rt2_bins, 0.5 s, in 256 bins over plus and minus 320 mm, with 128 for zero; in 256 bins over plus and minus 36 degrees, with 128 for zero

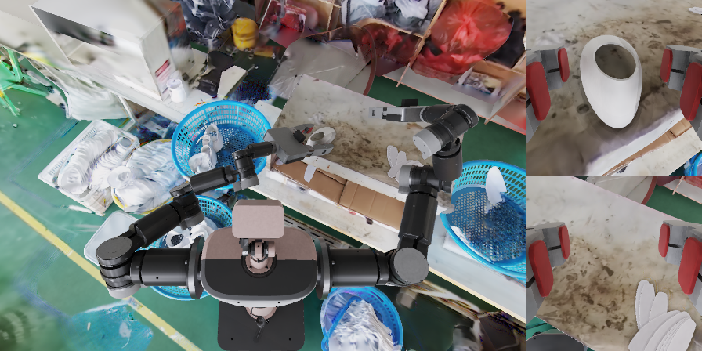R 544 -464 197, 67 0 -75, 0 -100 0, 106. L 549 -243 28, 49 -73 -47, -83 -55 0, 106. Camera -165 -9 1028, 47 0 -88, 0 -100 0

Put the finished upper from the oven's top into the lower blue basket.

0 128 128 128 128 128 128 1 129 128 128 129 128 128 222
